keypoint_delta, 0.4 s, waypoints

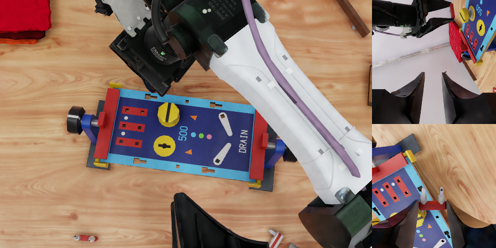R -49 600 231, -45 88 15, 56 15 82, 41. L -3 513 21, -9 24 97, -17 95 -25, 25. Camera 755, 0 97 24, 100 0 0

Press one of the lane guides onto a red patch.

R506435445527505553488494480 L503507524484491501483499498
